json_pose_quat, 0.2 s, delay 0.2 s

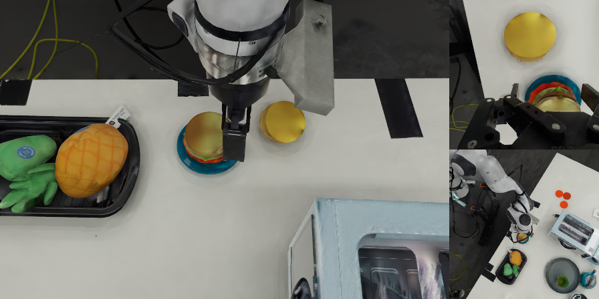R 585 -176 43, -2 2 -100, 95 -32 -3, 88. Camera 873 -268 564, -44 12 -89, 24 97 1
{"arm": {"position": [0.585, -0.176, 0.043], "rotation": [0.014, -0.813, -0.582, 0.002], "gripper": 0.088}}

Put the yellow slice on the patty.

{"arm": {"position": [0.580, -0.102, 0.034], "rotation": [0.003, -0.820, -0.573, 0.001]}}
